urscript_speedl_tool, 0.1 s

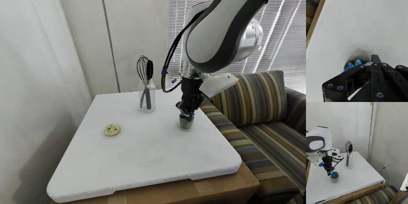R 129 298 384, 2 100 -1, -81 1 -58, 0. Camera 373, -1 50 86, 100 3 0

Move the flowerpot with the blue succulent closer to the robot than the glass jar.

speedl(in_tool([0.003, -0.002, -0.056, 0.00, 0.00, 0.00]), a=5)
rq_move(255)
